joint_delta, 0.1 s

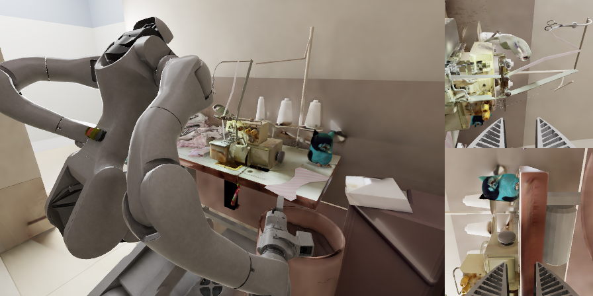R joints -113 -23 31 -92 95 -40 61, 240 -363 1, 92 39 0, 0 0 -100, 30. L joints 145 19 19 -151 -69 -7 -39, 220 34 238, 91 -38 14, -13 4 99, 36. Camera -385 -627 443, 72 61 -34, 65 -76 0

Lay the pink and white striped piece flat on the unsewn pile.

R501501501500499499500502 L501500502499502502502499
